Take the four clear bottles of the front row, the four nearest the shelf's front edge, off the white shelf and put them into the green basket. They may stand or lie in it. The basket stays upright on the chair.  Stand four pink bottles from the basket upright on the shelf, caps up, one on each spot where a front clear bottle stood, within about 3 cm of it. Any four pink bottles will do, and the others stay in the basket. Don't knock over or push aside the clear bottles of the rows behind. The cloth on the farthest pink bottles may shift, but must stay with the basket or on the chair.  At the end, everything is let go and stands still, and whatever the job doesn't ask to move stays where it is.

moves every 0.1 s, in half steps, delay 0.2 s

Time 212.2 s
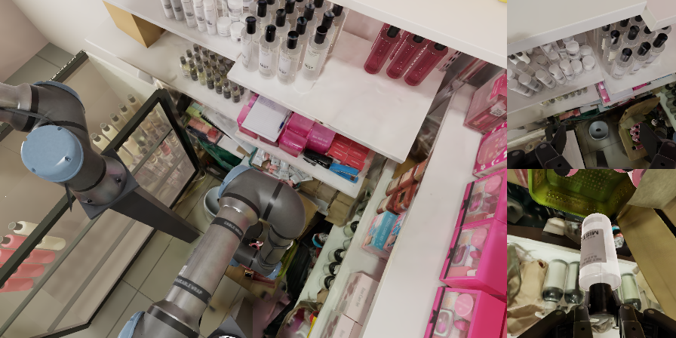C568 R544813283568572487518500598028 L449590384535589529566499425087

R516534499
R511536500
R508538500
R506544500
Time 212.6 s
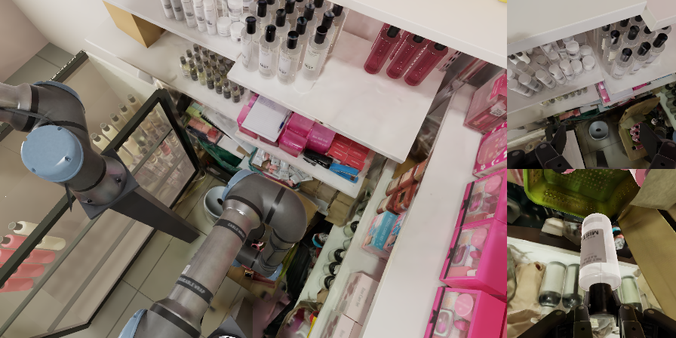C568 R546817283569572488517501598028 L449590384535589529566499425087

R503548500
R501548499
R501550499
R501550499
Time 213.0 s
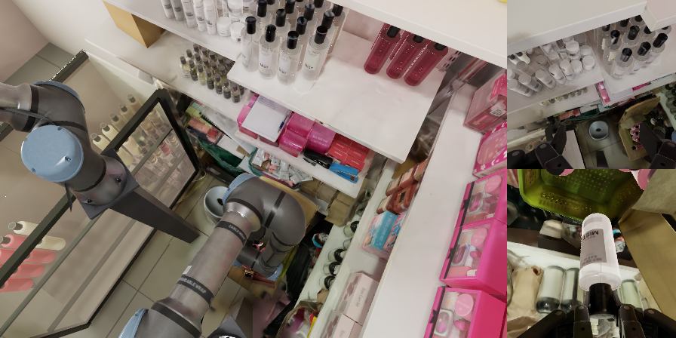C568 R547822283569572488517500599028 L449590384535589529566499425087

R501550499
R503542500
R503540500
R501542499
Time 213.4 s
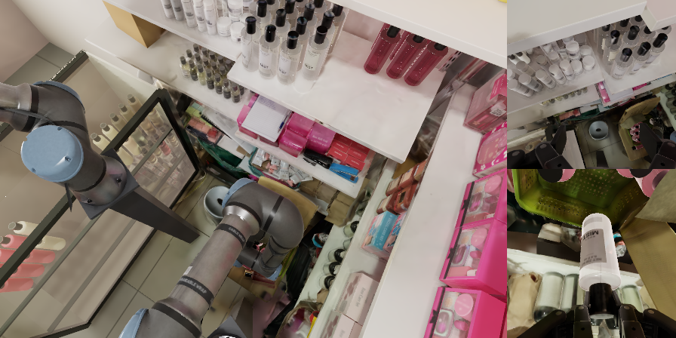C568 R547828283569572488517500599028 L449590384535589529566499425087

R501544499
R500548500
R500548500
R500550500
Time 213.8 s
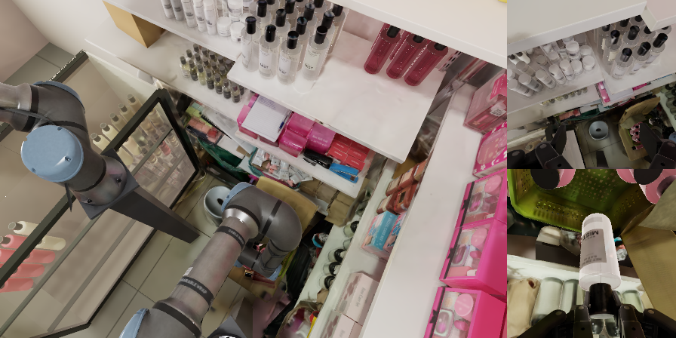C568 R547833283569572488517500599028 L449590384535589529566499425087

R500550500
R500550500
R500540500
R500540500
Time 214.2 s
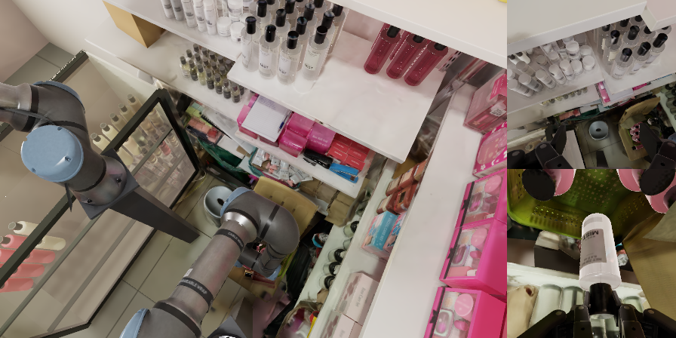C568 R547839283569572488517500599028 L449590384535589529566499425087

R500540500
R500544500
R500546500
R500548500
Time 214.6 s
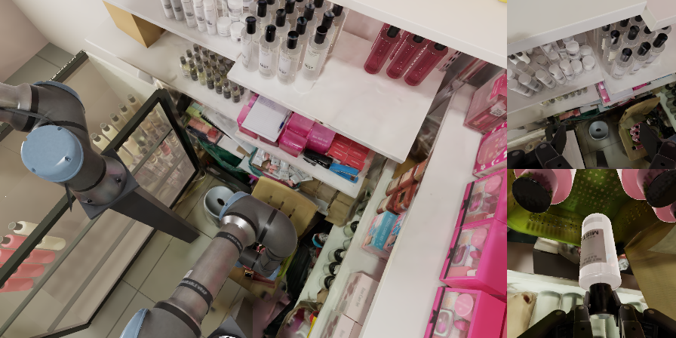C568 R547844282569572488517500598028 L449590384535589529566499425087

R500550500
R500550500
R500550500
R501538501
